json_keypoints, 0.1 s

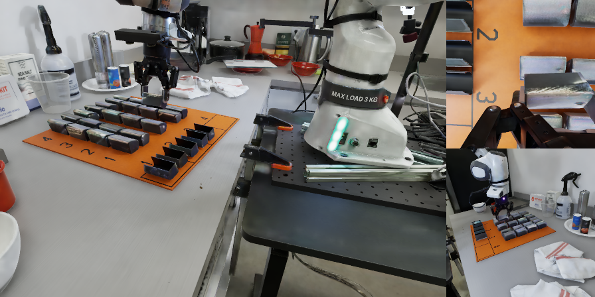R 497 -29 95, 0 23 -97, 100 -5 -1, 64. Camera 94 594 350, 25 -83 -50, -95 -32 5
{"arm": {"points": [497.6, -57.2, 212.2, 455.3, -26.9, 96.1, 539.6, -31.5, 94.9]}}

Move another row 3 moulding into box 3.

{"arm": {"points": [450.5, -87.4, 206.7, 418.1, -38.8, 95.9, 489.7, -44.4, 95.8]}}
